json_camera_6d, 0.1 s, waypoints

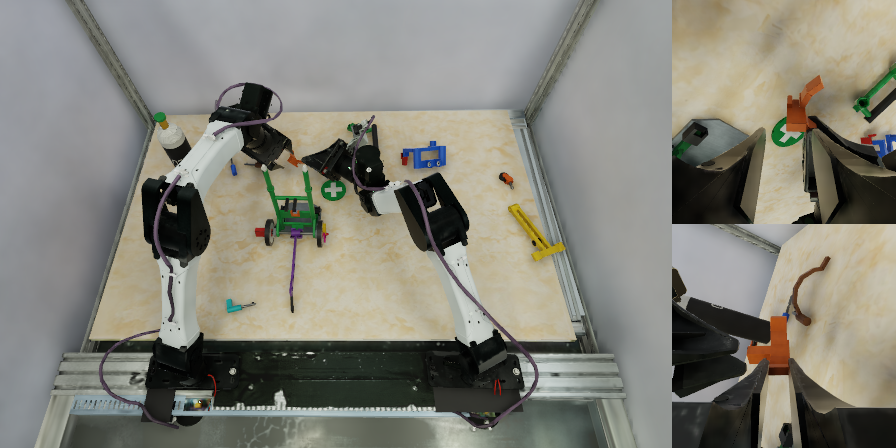R -72 -172 1090, -76 -53 38, 35 16 92, 15. L -136 -172 1059, 14 3 99, 57 -82 -5, 39. Camera 946, -4 -49 -87
{"right": {"position": [-0.072, -0.172, 1.090], "rotation": [0.549, -0.834, -0.059, 0.346, 0.162, 0.924], "gripper": 0.015}, "left": {"position": [-0.136, -0.172, 1.059], "rotation": [-0.812, -0.568, 0.137, 0.566, -0.822, -0.054], "gripper": 0.039}}

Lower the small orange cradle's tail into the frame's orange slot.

{"right": {"position": [-0.072, -0.172, 1.090], "rotation": [0.550, -0.833, -0.051, 0.340, 0.168, 0.925], "gripper": 0.001}, "left": {"position": [-0.140, -0.181, 1.051], "rotation": [-0.819, -0.561, 0.122, 0.556, -0.828, -0.074], "gripper": 0.039}}
